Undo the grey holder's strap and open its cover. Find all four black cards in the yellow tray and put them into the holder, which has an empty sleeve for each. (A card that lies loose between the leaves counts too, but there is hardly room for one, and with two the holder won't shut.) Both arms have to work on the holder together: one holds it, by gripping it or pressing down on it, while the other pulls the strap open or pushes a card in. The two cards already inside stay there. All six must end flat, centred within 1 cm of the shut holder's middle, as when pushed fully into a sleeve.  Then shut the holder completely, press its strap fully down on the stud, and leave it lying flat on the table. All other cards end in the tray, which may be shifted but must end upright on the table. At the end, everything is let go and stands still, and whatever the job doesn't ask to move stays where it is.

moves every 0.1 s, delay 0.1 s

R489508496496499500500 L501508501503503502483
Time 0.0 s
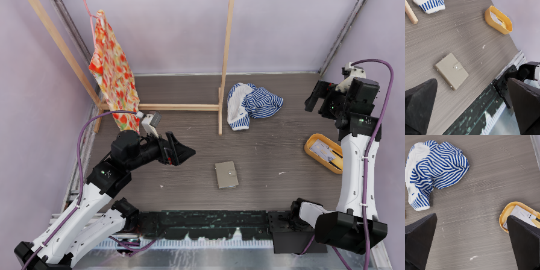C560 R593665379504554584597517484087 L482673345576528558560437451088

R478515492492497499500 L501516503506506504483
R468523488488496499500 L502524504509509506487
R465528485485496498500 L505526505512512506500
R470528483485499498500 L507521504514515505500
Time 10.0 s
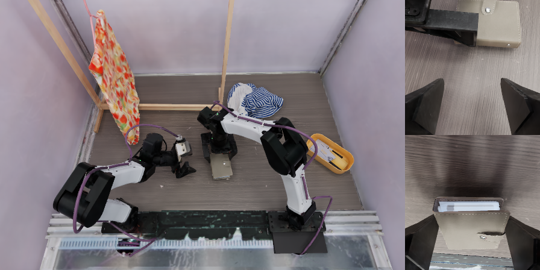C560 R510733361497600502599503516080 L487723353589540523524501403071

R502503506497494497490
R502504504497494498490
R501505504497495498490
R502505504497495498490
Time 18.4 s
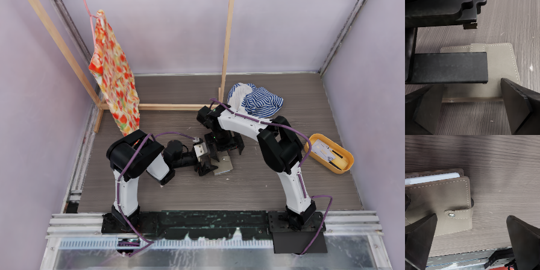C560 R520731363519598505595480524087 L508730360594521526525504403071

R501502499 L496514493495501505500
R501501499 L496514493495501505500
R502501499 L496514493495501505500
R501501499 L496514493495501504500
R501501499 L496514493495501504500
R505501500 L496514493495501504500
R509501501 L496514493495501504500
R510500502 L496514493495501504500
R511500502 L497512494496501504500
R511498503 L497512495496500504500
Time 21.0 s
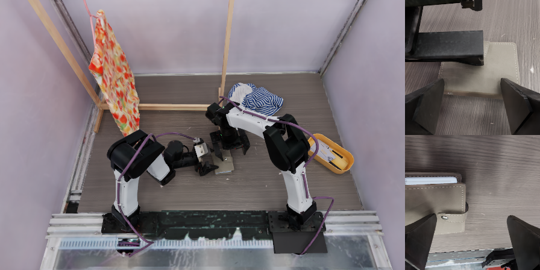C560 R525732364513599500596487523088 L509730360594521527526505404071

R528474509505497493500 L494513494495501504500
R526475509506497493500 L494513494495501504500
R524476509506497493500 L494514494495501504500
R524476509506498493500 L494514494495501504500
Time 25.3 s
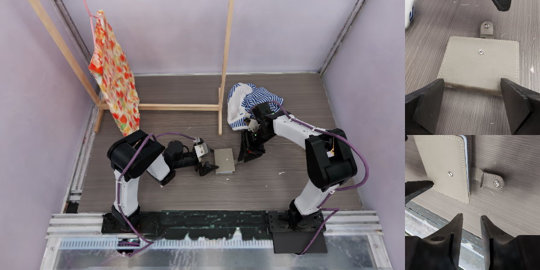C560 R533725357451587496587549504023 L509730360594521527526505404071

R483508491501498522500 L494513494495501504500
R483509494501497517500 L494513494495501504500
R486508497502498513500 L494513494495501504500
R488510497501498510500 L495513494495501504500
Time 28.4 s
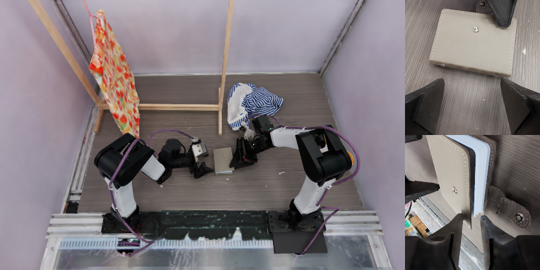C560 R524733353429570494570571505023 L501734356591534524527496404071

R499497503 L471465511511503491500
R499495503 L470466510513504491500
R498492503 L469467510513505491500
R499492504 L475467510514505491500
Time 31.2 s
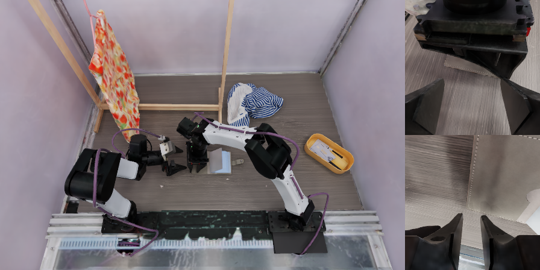C560 R484735349478597494597523508023 L477726358593526524524503403071

R522473514504503493500 L499503499
R528466517504503495500 L500502499
R537462519505503496478 L500502498
R545455524506502498478 L500502498
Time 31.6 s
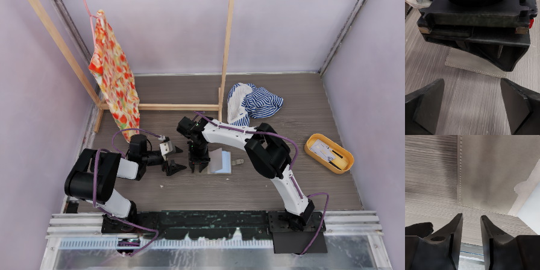C560 R488734350484598492598516506019 L477726358593527525525503403071

R540459521507501499486
R546469517506500497500
R550480514504499496500
R550487512503499495500
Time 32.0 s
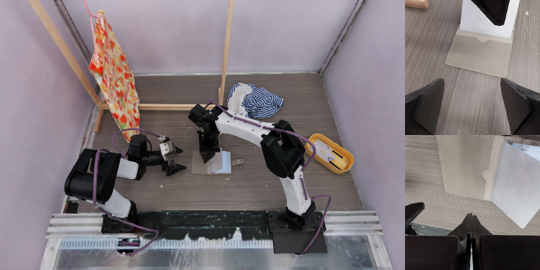C560 R497724355482598496598518504000 L476726358593527525525502403071

R549488514503499496500
R542487512504499497500
R537488509504498497500
R532489507504498498500
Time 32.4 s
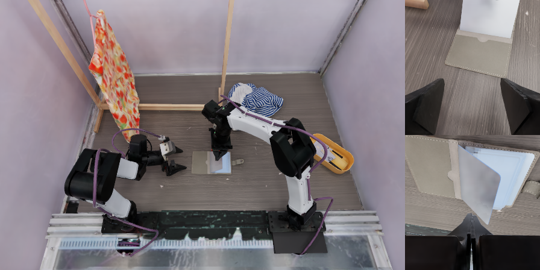C560 R508724358484599495599516503000 L476726358593527525525502403071

R524489507504498498500
R521490507504499498500
R519490507505499498500
R519491506504499498500
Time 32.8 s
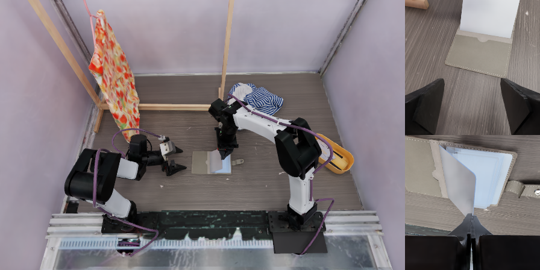C560 R513724359485599494599516505000 L476726358593527525525502403071

R520490507504500499500
R519489509505500499500
R519490508505500499500
R516490508505500499500
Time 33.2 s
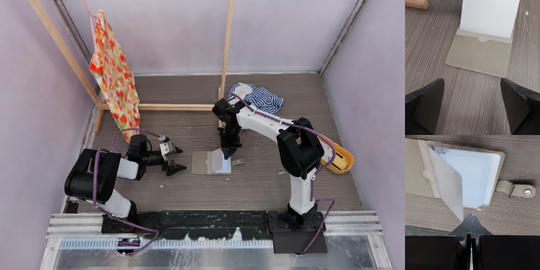C560 R517725359485599494599515505000 L476726358593527525525502403071

R513490507505500499500
R510490507505500499500
R509490506505500499500
R509489506505500499500
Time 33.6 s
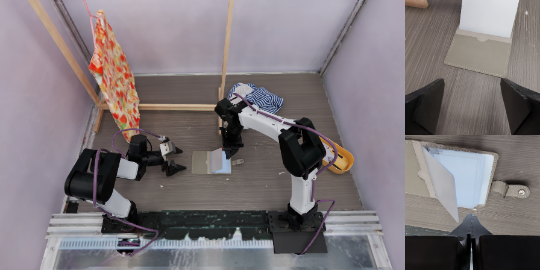C560 R518725360485599494599515505000 L476726358593527525525502403071

R509489506505500499500
R508490506504500499500
R507494504503500498500
R505500502
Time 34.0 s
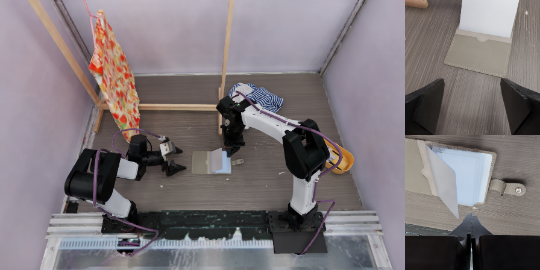C560 R519722361484599497598517506000 L476726358593527525525502403071

R504502500
R502502499
R501502498
R500502498
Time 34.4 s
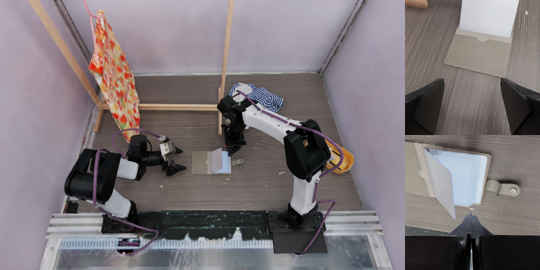C560 R520722361485599499599515506000 L476726358593527525525502403071

hold
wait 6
R498506500499502500500
R497511499499504500500
R495518498499505500500
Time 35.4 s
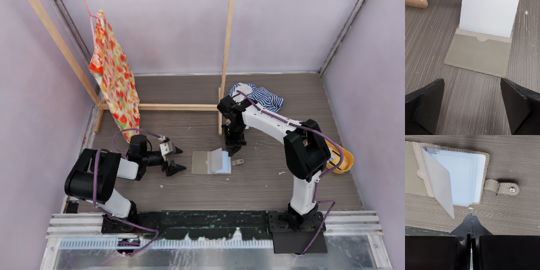C560 R521722361486599498599514506000 L476727358593527525525502403071

R494523499500506501500
R490525499500506501500
R486523501501504501500
R478516503502503502500
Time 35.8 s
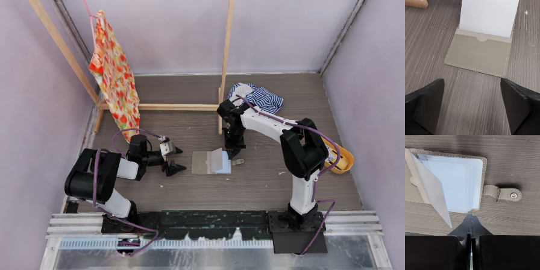C560 R520727360487599497599513502000 L476727358593527525525502403071

R474510503502502502500
R468502503502503502500
R462495506503503502500
R458490508503503502500
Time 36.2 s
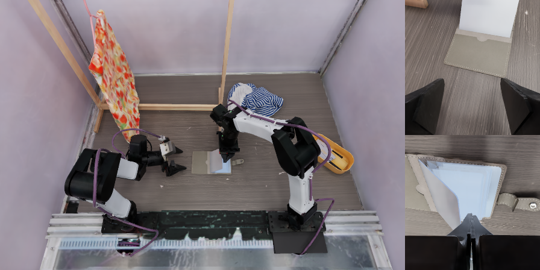C560 R514731359487599496599513502000 L476727358593527525525502403071

R461490505502503502500
R472493502501503500500
R480496499500504499500
R484497499499504499500
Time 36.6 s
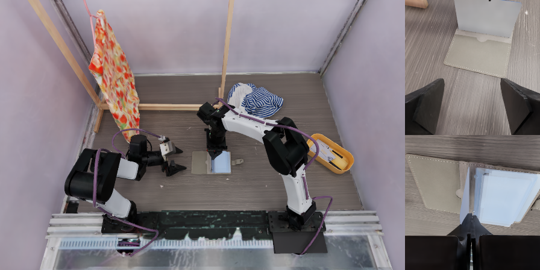C560 R503729361485599499599515503000 L476727358593527525525502403071

R484497501500503500500
R484498501
R488498501
R489498501
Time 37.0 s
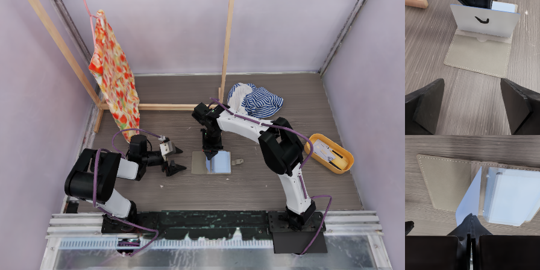C560 R499729360485599499599515502000 L476727358593527525525502403071

R489498501
R487498502
R486499501
R489499501
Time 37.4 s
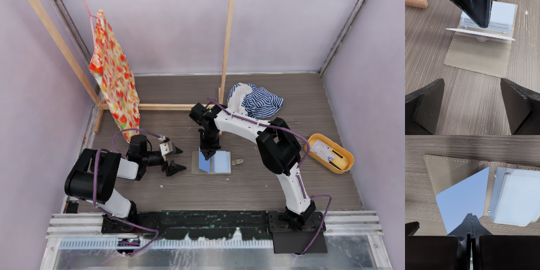C560 R497729360485599498599515502000 L476727358593527525525502403071

R493498501
R496498502
R496497503
R496497503
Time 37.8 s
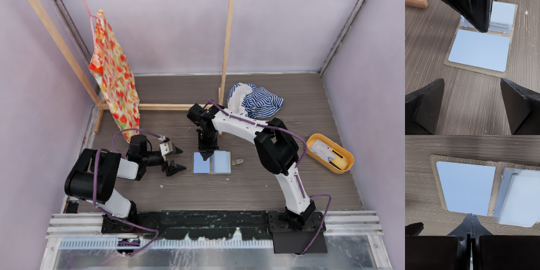C560 R495729360486599498599514502000 L476727358593527525525502403071

R496498503
R496498502
R498500501
hold
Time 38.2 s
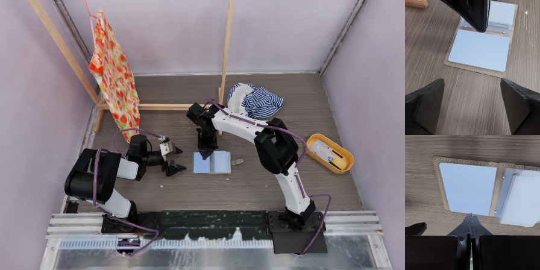C560 R495729361485599499599515501000 L476727358593527525525502403071

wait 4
R508492499
R516485499501498500500
R529478499502496500536
R540472498503494500536
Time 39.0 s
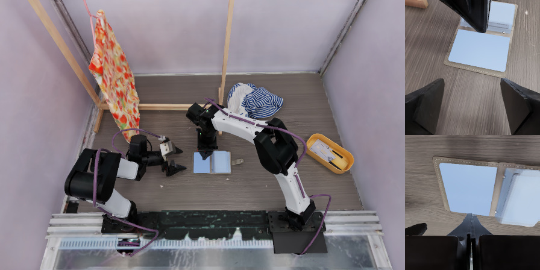C560 R495729360486599499599514500002 L476727358593527525525502403071

R542470499504493500531
R546471501505492501500
R548477500505489500500
R553483497505488500500
